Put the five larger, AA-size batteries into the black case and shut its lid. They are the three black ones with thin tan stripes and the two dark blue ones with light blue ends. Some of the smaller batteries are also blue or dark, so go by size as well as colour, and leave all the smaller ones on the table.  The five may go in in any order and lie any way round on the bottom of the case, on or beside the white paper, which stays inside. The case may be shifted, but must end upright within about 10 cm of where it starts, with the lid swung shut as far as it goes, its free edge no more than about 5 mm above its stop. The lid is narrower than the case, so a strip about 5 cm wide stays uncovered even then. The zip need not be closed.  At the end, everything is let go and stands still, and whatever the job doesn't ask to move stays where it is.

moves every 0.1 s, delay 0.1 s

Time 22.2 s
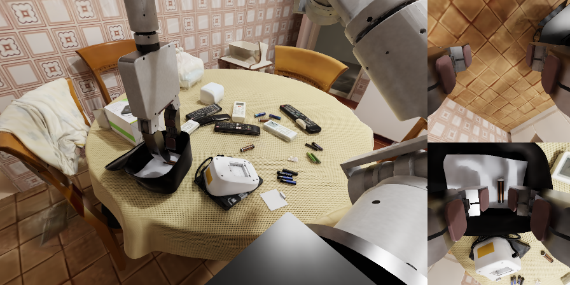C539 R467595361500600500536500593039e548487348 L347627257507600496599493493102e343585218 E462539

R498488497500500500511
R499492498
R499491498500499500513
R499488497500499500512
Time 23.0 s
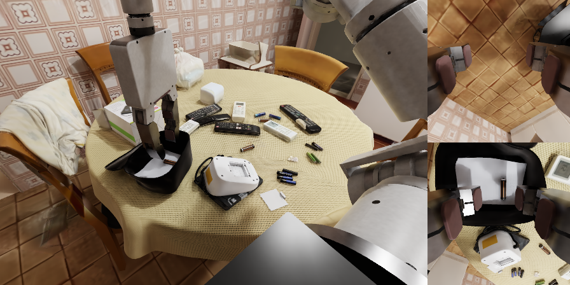C539 R467588359501600500536500593067e546486346 L347627257507600496599493493102e343585218 E462539

R499491499500499500536
R500488500500500500533
R499492500500500500512
R500498500
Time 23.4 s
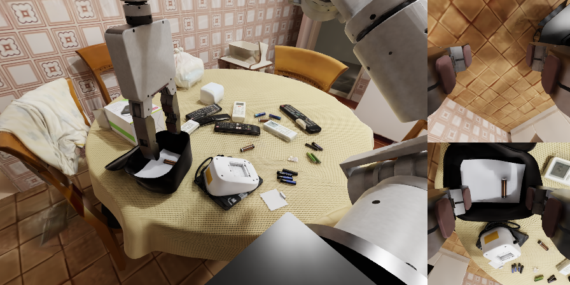C539 R466583359501600500536500593101e545486344 L347627257507600496599493493102e343585218 E462539

hold
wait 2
R503499502500498500500e503499500
R512498510501496500500e511496503
R524497519502493500500e521494506
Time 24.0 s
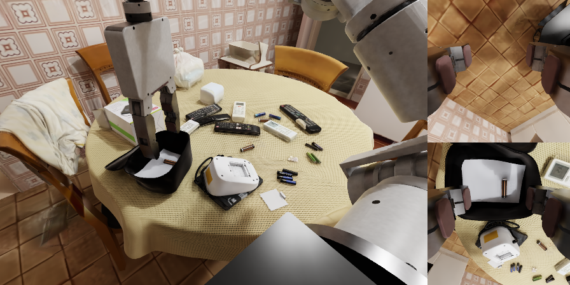C539 R467583359500600500534500594101e547485344 L347627257507600496599493493102e343585218 E462539

R535496526502489499500e531492508
R545496530502486499500e538492508
R553498531501484499500e546492509
R558499529500482499500e551494508
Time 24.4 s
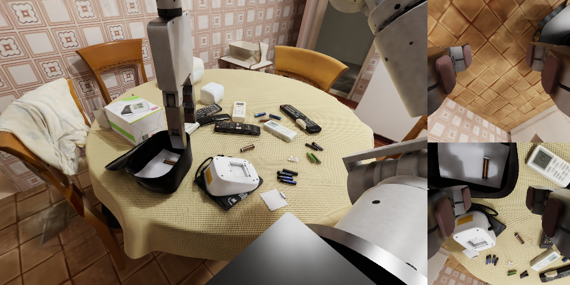C539 R483582370502600503515497599101e560482347 L347627257507600496599493493102e343585218 E462539

R560502525500481499500e554497507
R560504519500481499500e556499505
R557507513499481500500e554502503
R551509508498482501500e551504501
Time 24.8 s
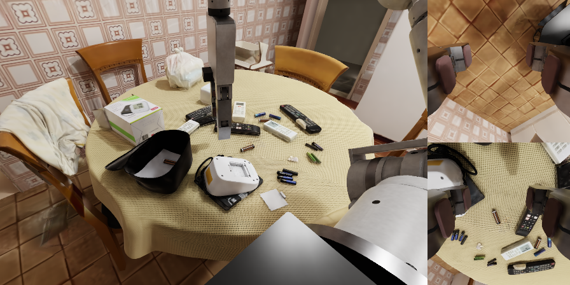C539 R508583380502600503485497599101e582481350 L347627257507600496599493493102e343585218 E462539

R545510503497483501500e545506501
R536509500498486501500e537507500
R526507499499490501500e527506500
R514504499499494501500e516504500
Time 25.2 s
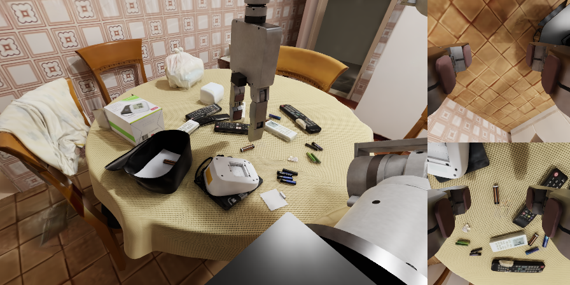C539 R525587381501600500463500593101e599483350 L347627257507600496599493493102e343585218 E462539

R505502499e505502500
hold
hold
hold
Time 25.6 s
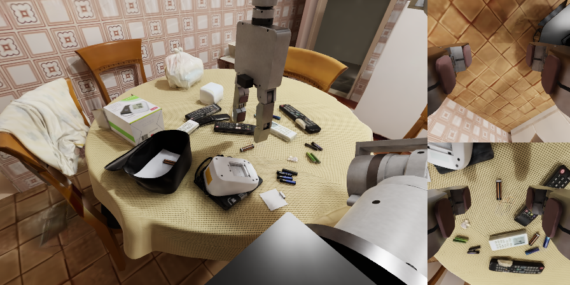C539 R528588381500600500459500591101e602484350 L347627257507600496599493493102e343585218 E462539

hold
R500505500500499500460
R500511500500499500460
R501513500500500500478
R502513500500500500472
R501513500
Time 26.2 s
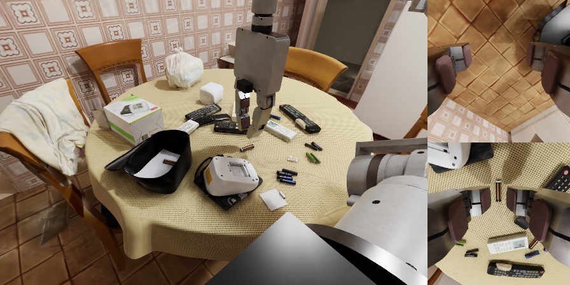C539 R528591381500600500458500591029e603485351 L347627257507600496599493493102e343585218 E462539

R501513500500500499509
R501513500
R501513500
R501513500500500500508
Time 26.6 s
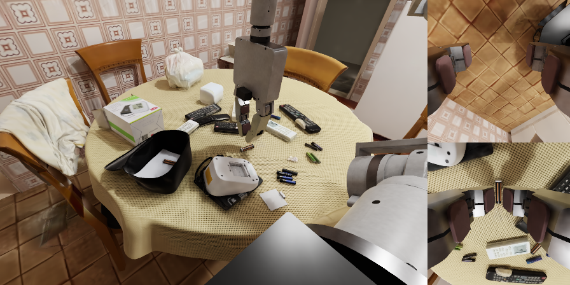C539 R528597381501600500457500590029e603486352 L347627257507600496599493493102e343585218 E462539

R501514500
R501514500
R501513500499500500505
R501512500499500500507
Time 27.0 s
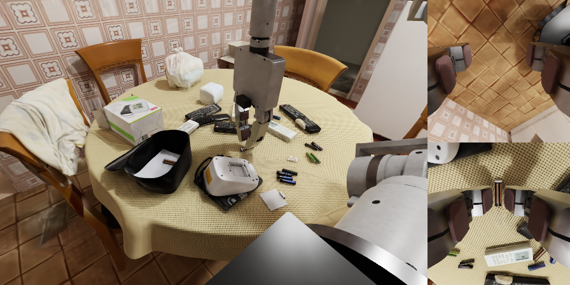C539 R528603381500600500457500590033e604487354 L347627257507600496599493493102e343585218 E462539

R501512499
R500508499
R500506500500500500509
R500506500
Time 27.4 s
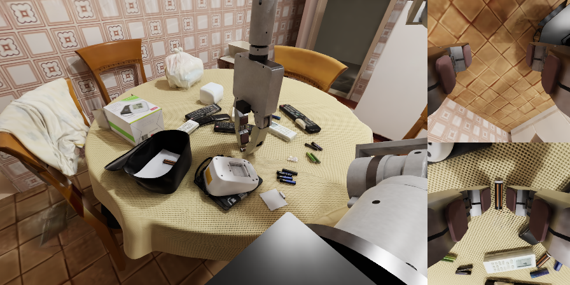C539 R528607381500600499456501590036e604488355 L347627257507600496599493493102e343585218 E462539

R501505500
R501504500500501500506
R500502500
R500502499
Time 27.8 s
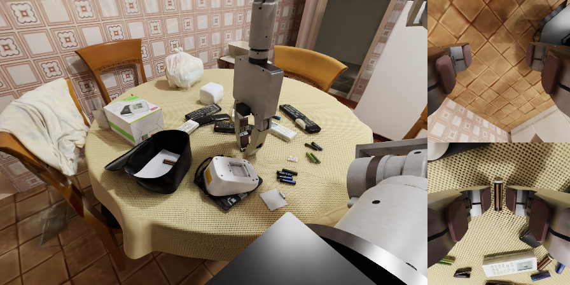C539 R528608381500600500457500590033e605489355 L347627257507600496599493493102e343585218 E462539

hold
R500501500500500500508
R500500500500500500486
R500500500500500500486
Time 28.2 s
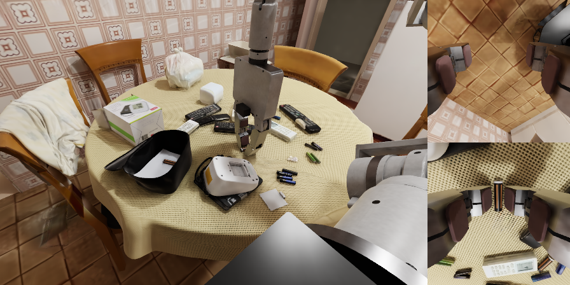C539 R528609381500600500457500590031e605489355 L347627257507600496599493493102e343585218 E462539

hold
hold
R501500500500500500505
hold
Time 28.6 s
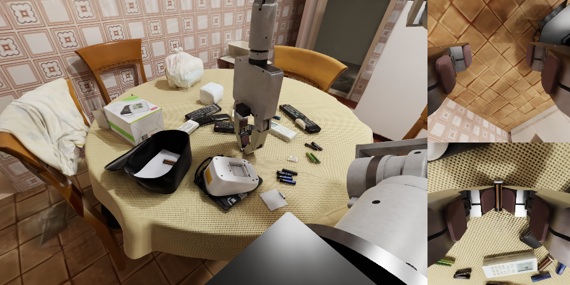C539 R528609381500600500457500590018e605489355 L347627257507600496599493493102e343585218 E462539

R500500500500500500505
hold
hold
R500500500500500500505
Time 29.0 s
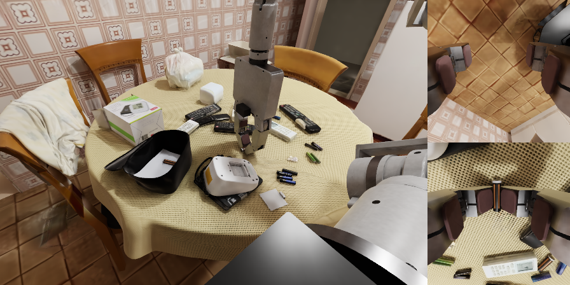C539 R528609381500600500457500590016e605489355 L347627257507600496599493493102e343585218 E462539

hold
hold
hold
hold
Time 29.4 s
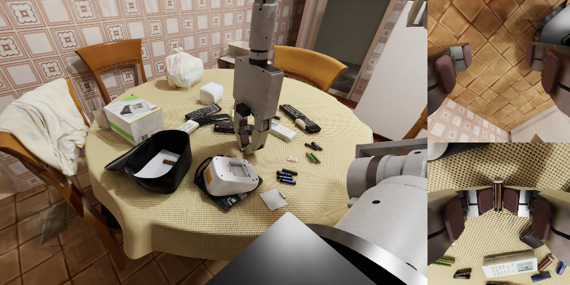C539 R528609381500600500457500590018e605489355 L347627257507600496599493493102e343585218 E462539

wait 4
R500499500
R500498500
R500496500
R500495500
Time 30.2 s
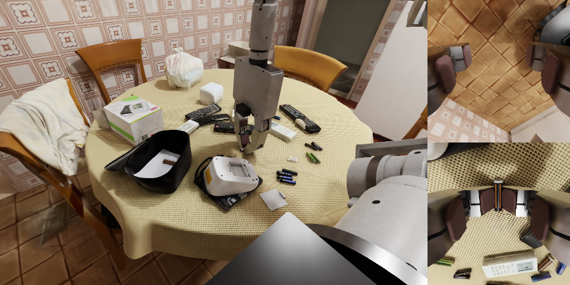C539 R528609381500600500457500590017e605489355 L347627257507600496599493493102e343585218 E462539

R500493500
R500490500
R499489500
R499489500
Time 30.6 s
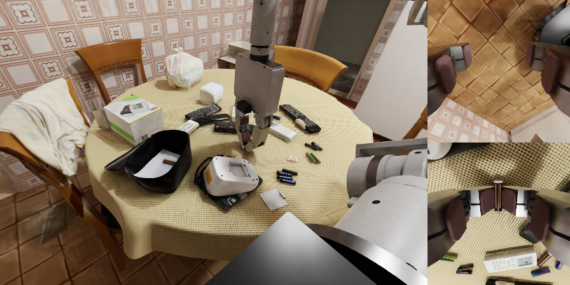C539 R529606381501600500458501591017e605488355 L347627257507600496599493493102e343585218 E462539

R500489500
R500489501
R500494501
hold
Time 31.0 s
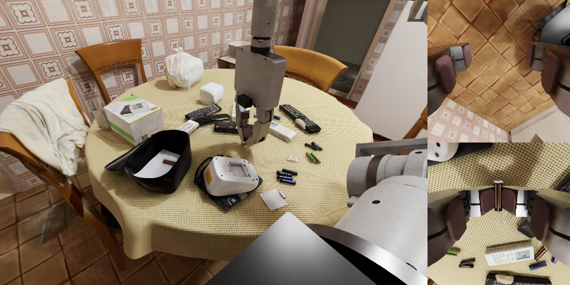C539 R529602382501600500458500591017e605487354 L347627257507600496599493493102e343585218 E462539

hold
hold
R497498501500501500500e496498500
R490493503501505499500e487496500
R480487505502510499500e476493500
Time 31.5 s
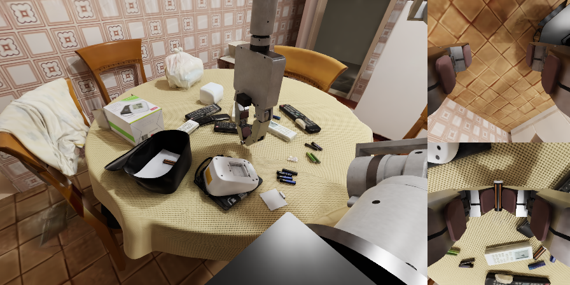C539 R528601382501600500459500591017e603487353 L347627257507600496599493493102e343585218 E462539

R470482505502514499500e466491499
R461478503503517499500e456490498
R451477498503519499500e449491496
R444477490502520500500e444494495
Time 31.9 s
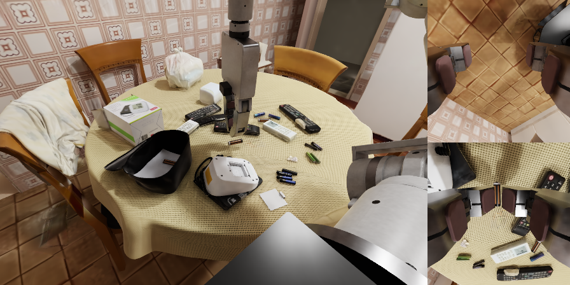C539 R514592384502600504481497598018e588483352 L347627257507600496599493493102e343585218 E462539

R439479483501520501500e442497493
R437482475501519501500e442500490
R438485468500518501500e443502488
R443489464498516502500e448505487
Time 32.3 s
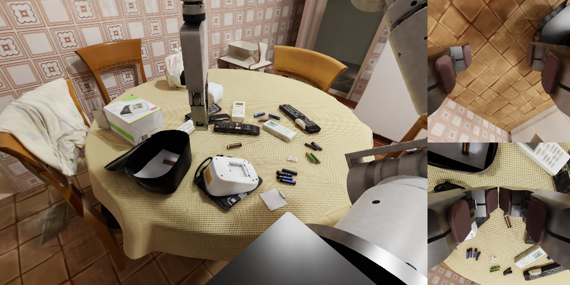C539 R489584375502600505511495599017e565482349 L347627257507600496599493493102e343585218 E462539

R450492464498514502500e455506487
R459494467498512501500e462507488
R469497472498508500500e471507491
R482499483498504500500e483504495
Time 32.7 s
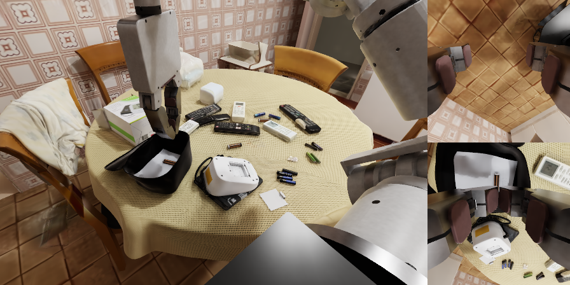C539 R469580361500600501531499595017e548484344 L347627257507600496599493493102e343585218 E462539

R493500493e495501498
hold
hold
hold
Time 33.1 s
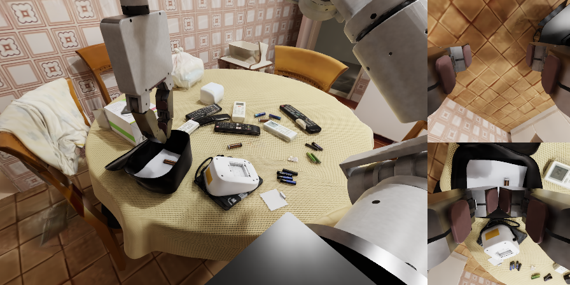C539 R466580357500600500532500595017e544485343 L347627257507600496599493493102e343585218 E462539

hold
R500497500500500500540
R500494500500500500540
R499496500500500500540
R499499499500500500540
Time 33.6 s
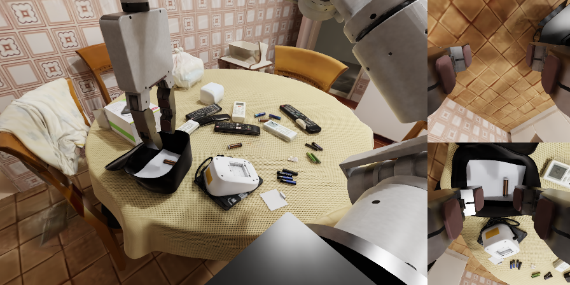C539 R466579358500600500533500594067e544485343 L347627257507600496599493493102e343585218 E462539

R500500499500499500527
R500500500500499500509
hold
hold
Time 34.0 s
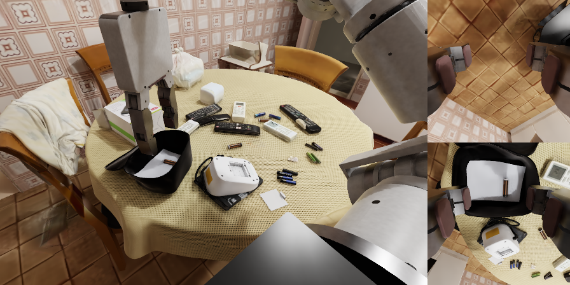C539 R466579358500600500533500594101e544485343 L347627257507600496599493493102e343585218 E462539

hold
R504500504e504499502
R515502516501496500500e514497506
R530504529502491499500e527495512
R544506539502488499500e539494516
R554510542501485499500e550495517
